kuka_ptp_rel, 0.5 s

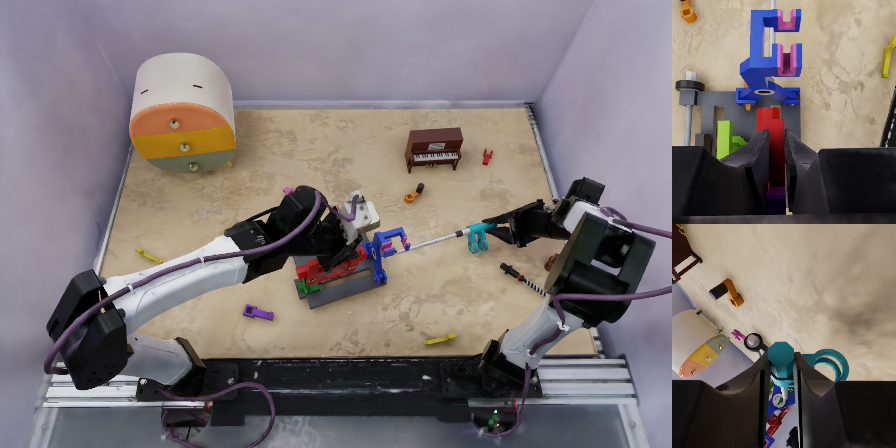R joints -30 99 55 -29 -40 43, 334 -352 69, 51 44 -74, -73 -23 -64, 18. L joints -51 79 56 -12 15 11, 218 -28 181, 28 -78 -56, -94 -34 0, 12. Camera -162 13 966, 49 -1 -87, -1 -100 0

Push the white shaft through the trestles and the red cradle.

R: PTP_REL {A1 -0.15, A2 0.19, A3 0.20, A4 -0.50, A5 -0.06, A6 -0.49}
R: GRIP(0.0)
L: PTP_REL {A1 0.15, A2 0.03, A3 0.10, A4 -0.28, A5 0.36, A6 -0.01}
L: GRIP(0.0)
